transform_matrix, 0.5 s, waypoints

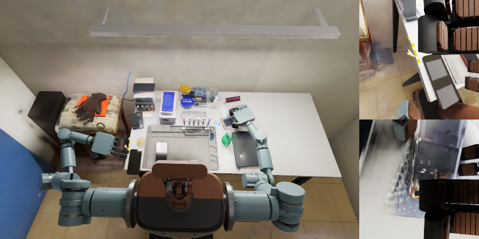R 630 -354 16, -1 -7 -100, -100 9 0, 79, tips -68 -58 116, -94 -153 118, -68 -160 116, -14 -81 61, 5 -92 53. L 324 378 130, 27 5 -96, 17 -99 0, 88, tips -76 64 114, -92 162 114, -70 177 111, -12 82 61, 8 92 53. Camera -177 -11 1271, 54 2 -84, 3 -100 -1
right matrix: -0.091 -0.996 -0.007 0.630 -0.993 0.091 -0.071 -0.354 0.071 0.000 -0.997 0.016; gripper: 0.079; thumb: -0.068 -0.058 0.116; index: -0.094 -0.153 0.118; middle: -0.068 -0.160 0.116; ring: -0.014 -0.081 0.061; little: 0.005 -0.092 0.053
left matrix: 0.949 0.168 0.267 0.324 0.162 -0.986 0.046 0.378 0.270 0.000 -0.963 0.130; gripper: 0.088; thumb: -0.076 0.064 0.114; index: -0.092 0.162 0.114; middle: -0.070 0.177 0.111; ring: -0.012 0.082 0.061; little: 0.008 0.092 0.053

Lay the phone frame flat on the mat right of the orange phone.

right matrix: -0.094 -0.996 -0.007 0.628 -0.993 0.094 -0.073 -0.358 0.073 0.000 -0.997 0.038; gripper: 0.060; thumb: -0.068 -0.057 0.117; index: -0.093 -0.150 0.119; ring: -0.014 -0.082 0.062
left matrix: 0.949 0.168 0.266 0.324 0.162 -0.986 0.046 0.379 0.270 -0.001 -0.963 0.130; gripper: 0.091; thumb: -0.075 0.064 0.114; index: -0.092 0.161 0.115; middle: -0.069 0.175 0.111
